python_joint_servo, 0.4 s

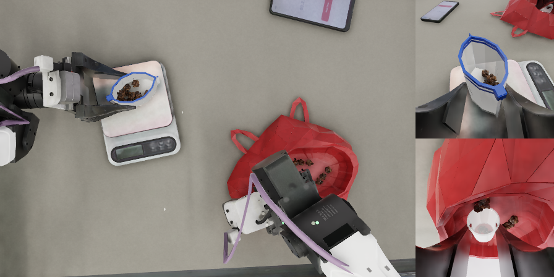R joints 32 89 47 -48 8 -78, 227 -233 30, 6 -12 -99, 94 34 1, 34. L joints -8 129 57 60 79 12, 396 86 57, 6 -100 -3, -100 -6 0, 49. Camera 302 0 706, 2 -9 -100, 2 -100 9
right.servo_j([0.550, 1.548, 0.819, -0.837, 0.147, -1.362])
right.gripper.move(0.034)
left.servo_j([-0.131, 2.243, 0.987, 1.054, 1.379, 0.209])
left.gripper.move(0.049)

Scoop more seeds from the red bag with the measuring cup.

right.servo_j([0.593, 1.569, 0.862, -0.873, 0.089, -1.298])
right.gripper.move(0.024)
left.gripper.move(0.045)
